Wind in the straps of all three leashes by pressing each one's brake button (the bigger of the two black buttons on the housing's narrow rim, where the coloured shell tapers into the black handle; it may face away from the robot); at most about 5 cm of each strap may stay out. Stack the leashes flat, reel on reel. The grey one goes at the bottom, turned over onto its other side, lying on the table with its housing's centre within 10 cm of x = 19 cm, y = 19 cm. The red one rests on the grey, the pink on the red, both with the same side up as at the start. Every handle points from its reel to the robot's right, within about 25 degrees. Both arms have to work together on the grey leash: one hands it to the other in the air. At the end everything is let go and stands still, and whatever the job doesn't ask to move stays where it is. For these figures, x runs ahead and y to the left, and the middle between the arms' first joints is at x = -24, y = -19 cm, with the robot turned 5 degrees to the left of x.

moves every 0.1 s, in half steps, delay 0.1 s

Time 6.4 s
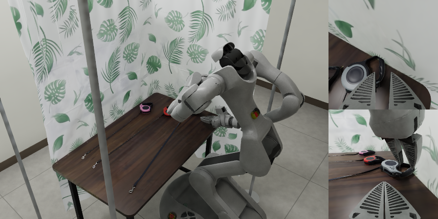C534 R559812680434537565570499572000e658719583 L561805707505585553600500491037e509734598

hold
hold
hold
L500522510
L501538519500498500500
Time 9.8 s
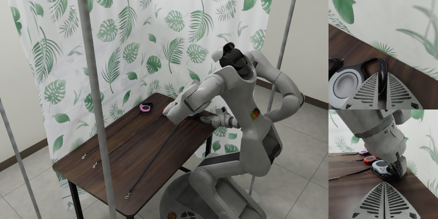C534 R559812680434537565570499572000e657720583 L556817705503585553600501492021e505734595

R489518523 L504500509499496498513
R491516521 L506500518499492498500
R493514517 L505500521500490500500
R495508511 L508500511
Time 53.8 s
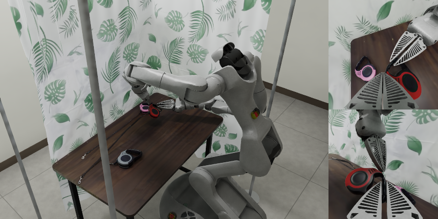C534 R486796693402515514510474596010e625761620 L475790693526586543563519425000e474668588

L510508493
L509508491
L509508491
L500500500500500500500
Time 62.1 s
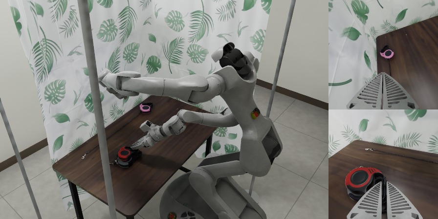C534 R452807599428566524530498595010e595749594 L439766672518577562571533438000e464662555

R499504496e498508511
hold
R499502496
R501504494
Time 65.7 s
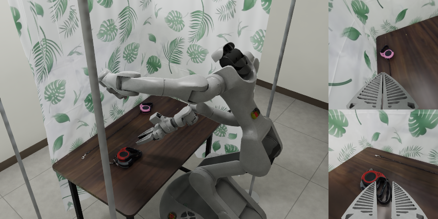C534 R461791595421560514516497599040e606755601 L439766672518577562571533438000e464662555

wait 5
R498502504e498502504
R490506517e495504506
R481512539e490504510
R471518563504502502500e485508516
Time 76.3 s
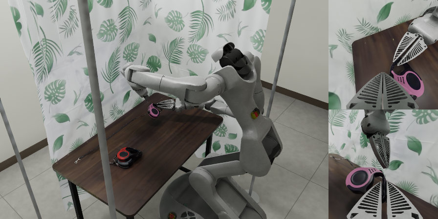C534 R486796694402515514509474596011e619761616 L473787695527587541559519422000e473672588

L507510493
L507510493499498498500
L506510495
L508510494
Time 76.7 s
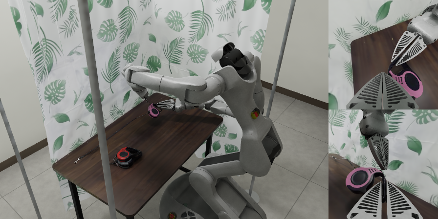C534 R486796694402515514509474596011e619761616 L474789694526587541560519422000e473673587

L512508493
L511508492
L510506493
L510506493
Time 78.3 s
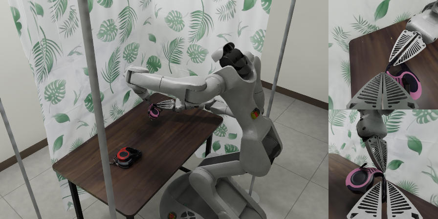C534 R487796693402516514509474596011e619761616 L476791693526587542560519423000e472673586

L504502499
L504502499
hold
hold
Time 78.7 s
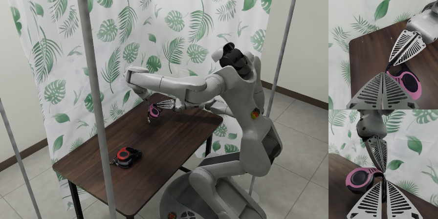C534 R487796693402516514509474596011e619761616 L476791693526587542560519422000e472673586

hold
hold
hold
hold
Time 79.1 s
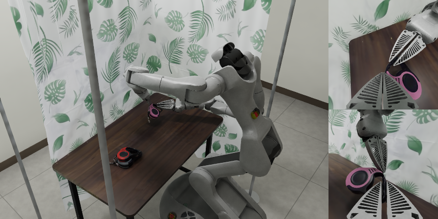C534 R487796693402516514509474596011e619761616 L476791693526587542560519422000e472673586

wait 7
L484480505
L465458510
R481498477498500497490 L450450502506496501500
R461494457494502492490 L446454487510494500500
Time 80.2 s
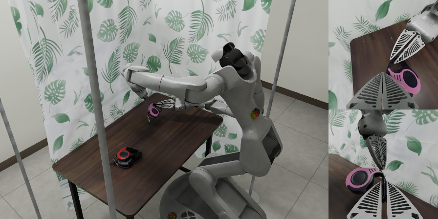C534 R485795693402515514510474596011e619761615 L472787693526587541560519422000e472672586

R453496445492502489490 L443458472510492500500
R476502468494502492490 L461474484507494500500
R478502469494502492490e507496490 L461474481508494501500
R465502456493502488490e505496489 L453468473510494500500
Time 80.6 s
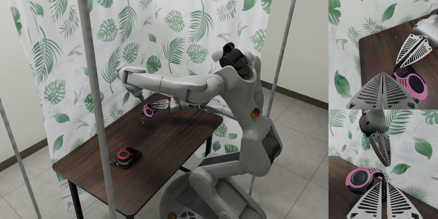C534 R477792685403520514510477597011e616759610 L464781689525585547563522426000e468669577

R457500447494500485490 L439462463510492500500
R477504472496500491490 L459474478507496503500e484502455
R474498474494502492490 L460476479507496503500e486506453
R462498458495502489490 L455476469509492499500
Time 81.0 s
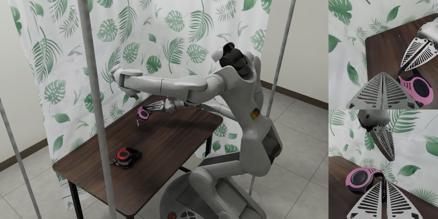C534 R470791677405527514508480598011e615758607 L455775684523582552565527429000e465667568

R451488449493502488490e484500499 L442470458509492499500
R474496474496502491490e499506516 L462476478507496500500
R478500476497502492490 L459474478507494503500
R467500458495500489490 L450468469510492503500
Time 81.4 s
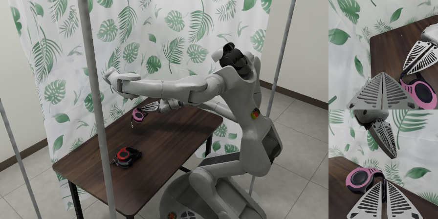C534 R462788669407533514508483598011e612758607 L448771677521580557569529433000e464668559

R457492447493500488490 L439462463511492502500
R460490448493502488490e468500504 L459476478507496500500
R462492444492502489490e469500505 L479490491
R469496454493502488490 L493494500
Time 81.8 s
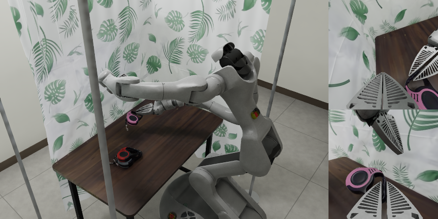C534 R454786658409540512507487599011e606757605 L440767672519577561571532437000e463667552

R471498450495502489490 L496496501
R472498441495502489490 L496496501
R476502440495502489490e472496503 L497496502
R479502441496502491490e479500505 L497498502
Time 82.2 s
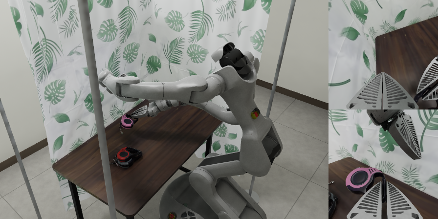C534 R448784646412546511508491599011e599755603 L439766672519577561571532437000e463667552

R484506437497500492490
R484504430495500494490
R490506428497500492490
R495508429497502492490e490488483
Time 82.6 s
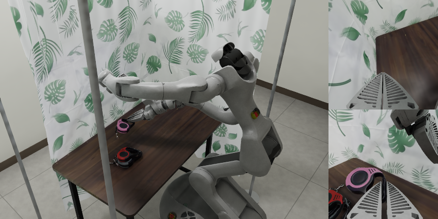C534 R443783633414550510508493599011e596754601 L439766672519577561571532437000e463667552

R497510428496502491490e491488484
R499510427497500492490
R499508424497500492490
R502512422494500492490
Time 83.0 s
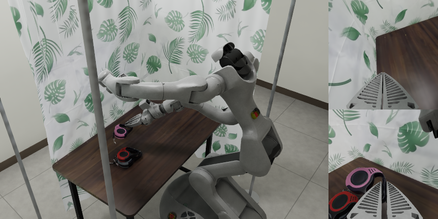C534 R442782619416553510509494599011e594750597 L439766672519577561571533437000e463667552

R505514452497500492490e496492491
R506514454498500494490e496494495
R504512440498500494490
R502510422497500492490
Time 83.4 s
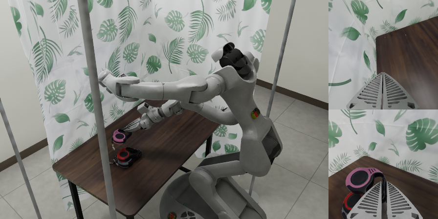C534 R442783608418556510509496600011e592748593 L439766672519577561571533437000e463667552

R513526436495508489490
R522540462498516487490
R528548487499518486490
R526544501499518488490
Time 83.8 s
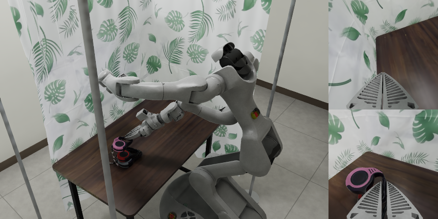C534 R445788597423562514517499599011e591746593 L439766672519577561571533437000e463667552

R522536506500516490490
R514524502501510494490
R508520501
R510522500
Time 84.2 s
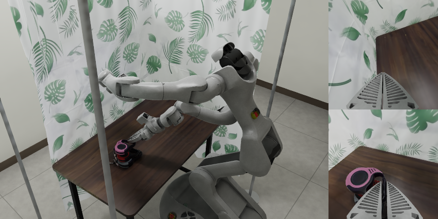C534 R448793599428566521526498597010e590747594 L439766672519577561571533437000e463667552

R513528501
R509522499
R509518499
R509518499
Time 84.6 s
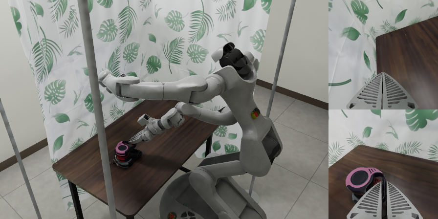C534 R449796599428566521526497596010e591748595 L439766672519577561571533437000e463667552

R507516500e504510512
R506516498e502510513
R502512503
R502512499
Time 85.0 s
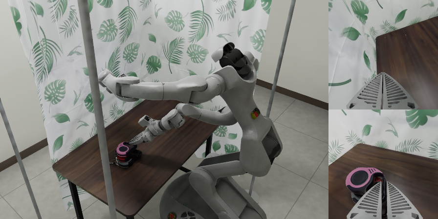C534 R450799599428566521526498596010e592749596 L439766672519577561571533437000e463667552

R502512496
R502508496
R502506496
R502506496
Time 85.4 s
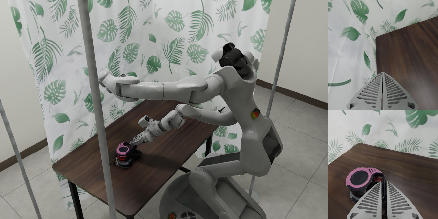C534 R450799600428566521526498596010e592750597 L439766672519577561571533437000e463667552

R502506496
R502506496
R500504497
hold
hold
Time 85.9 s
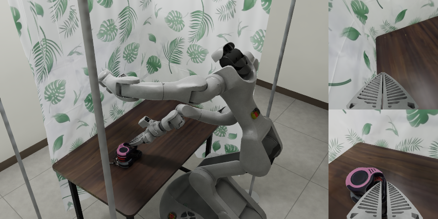C534 R450800599428566521526497597010e592750597 L439766672519577561571533437000e463667552

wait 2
R500500500
R500502500
R500502500500500500518
R500502500500500500518
R500502500500500500516
hold
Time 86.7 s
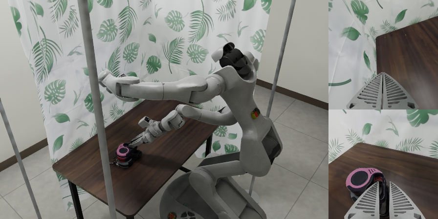C534 R450800599428566521526498597026e592750597 L439766672519577561571533437000e463667552

hold
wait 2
R507478500
R513458498
R533440491500496503506
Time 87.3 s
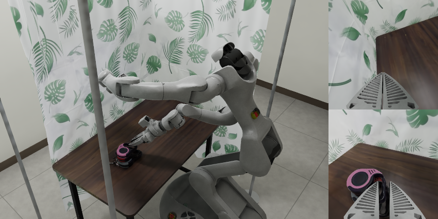C534 R450798599428566521526498597027e593750596 L439766672519577561571533437000e463667552

R549434486502494506506
R564434486503492508511
R569434487503490508509
R545464497502494503505
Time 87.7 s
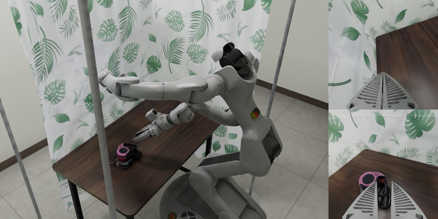C534 R459783595423561517520498598037e600751595 L439766672519577561571533437000e463667552

R519492506e519496491
R506504505e509494489
R504502499
R503502500
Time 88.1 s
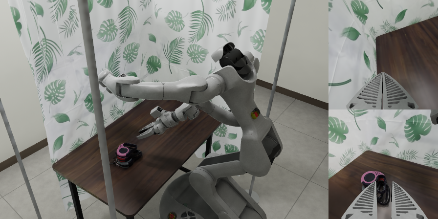C534 R463780595422561516519498598040e604751595 L439766672519577561571533437000e463667552

R504502502
hold
hold
hold
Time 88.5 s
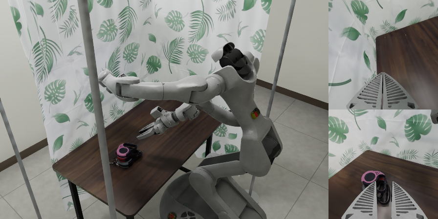C534 R463780595422561516519498598040e604751595 L439766672519577561571533437000e463667552

hold
hold
hold
hold
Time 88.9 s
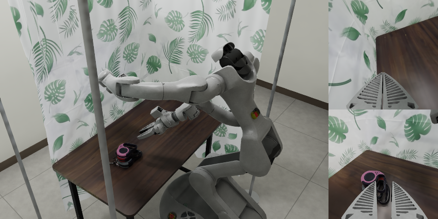C534 R463780595422561516519498598040e604751595 L439766672519577561571533437000e463667552

hold
hold
hold
hold
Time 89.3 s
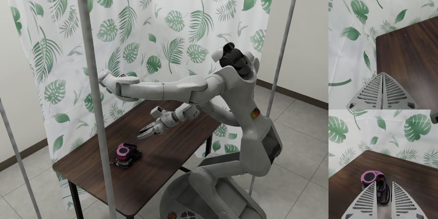C534 R463780595422561516519498598040e604751594 L439766672519577561571533437000e463667552

done
